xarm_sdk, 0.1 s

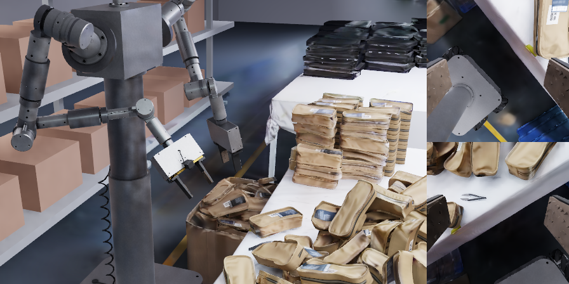R 382 -191 220, 67 -12 -73, -48 -82 -30, 78. L 419 28 223, 17 19 -97, 74 -67 0, 78. Base. Camera 918 -1564 911, -31 88 -34, 94 34 0
right.set_servo_cartesian([382.3, -191.4, 220.0, -157.6, -37.4, -44.4])
right.set_gripper_position(850)
left.set_servo_cartesian([419.3, 28.0, 223.5, -179.7, -14.7, 47.8])
left.set_gripper_position(850)
base.move(0.0, 0.0, 0.0)

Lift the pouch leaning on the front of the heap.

right.set_servo_cartesian([382.3, -191.3, 220.0, -157.5, -37.4, -44.5])
left.set_servo_cartesian([419.4, 28.0, 223.6, -179.7, -14.7, 47.8])
base.move(9.7, -2.9, 0.0)
